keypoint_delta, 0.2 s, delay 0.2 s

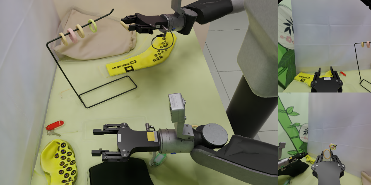R -34 371 584, -76 -31 -58, -60 -1 80, 30. L -98 473 263, -99 -9 -6, -6 0 100, 44. Camera 635, -1 75 66, 100 1 0

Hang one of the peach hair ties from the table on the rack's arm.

R492472546518452511514452519 L500500500500500505500500496
